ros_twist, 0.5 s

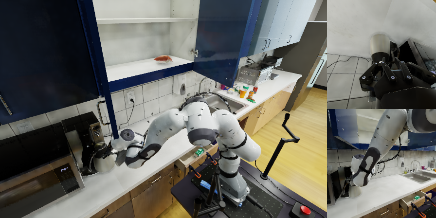R 541 536 218, 60 23 -76, -34 94 1, 40. Camera -247 695 994, 67 -54 -52, -63 -78 0

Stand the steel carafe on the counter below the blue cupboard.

twist: {linear: {x: -0.005, y: 0.100, z: -0.066}, angular: {x: -0.01, y: -0.08, z: 0.02}}
gripper: {position: 0.040}
